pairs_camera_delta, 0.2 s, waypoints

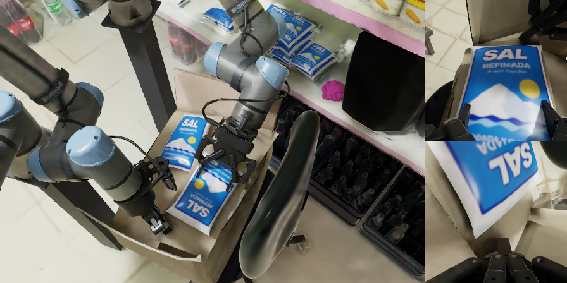R -109 205 885, 39 65 65, 44 49 -75, 0. L -1 102 920, -43 85 30, -88 -47 7, 72. Camera 1222, -9 -53 -84

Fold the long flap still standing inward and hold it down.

R: position x=+0 y=+1 z=+1 rotation rx=+0.0 ry=-0.1 rz=+0.0 grip=+1 | L: position x=-3 y=+4 z=+9 rotation rx=+0.3 ry=-0.5 rz=+0.3 grip=-34
